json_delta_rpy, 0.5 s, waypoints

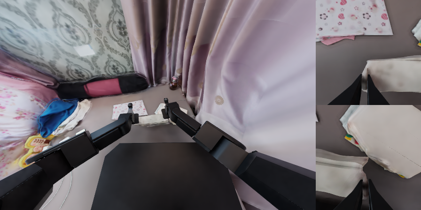R 508 -45 140, 14 7 -99, 23 -97 -3, 9. L 480 207 144, 35 2 -94, 7 -100 1, 9. Base. Camera 221 24 757, 53 1 -85, -1 -100 -1

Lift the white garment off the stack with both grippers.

{"right": {"position": {"x": 0.0, "y": 0.2, "z": 0.1}, "grip": 0.00}, "left": {"position": {"x": 0.2, "y": -0.1, "z": 0.1}, "grip": 0.00}, "base": {"forward": -13.0, "left": 20.4, "turn_left": 2.5}}
